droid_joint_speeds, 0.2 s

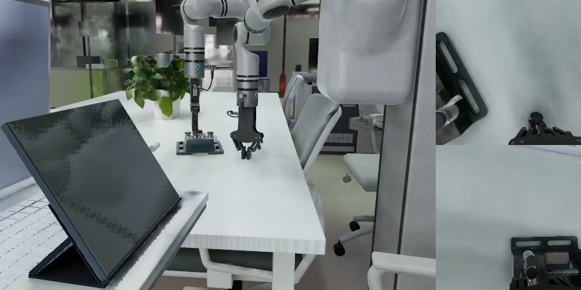R joints 70 95 -126 -50 -108 -85 206, 404 -149 82, 0 0 -100, 20 -98 0, 31. L joints -98 -128 143 38 100 70 -149, 253 -91 12, 0 0 -100, -96 28 0, 10. Camera 207 1005 283, 11 -97 -22, -99 -11 0

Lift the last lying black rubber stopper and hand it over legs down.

[0.00, 0.00, 0.00, 0.00, 0.00, 0.00, 0.00, 0.52, -0.01, 0.03, -0.01, 0.06, -0.01, 0.02, -0.02, 1.00]
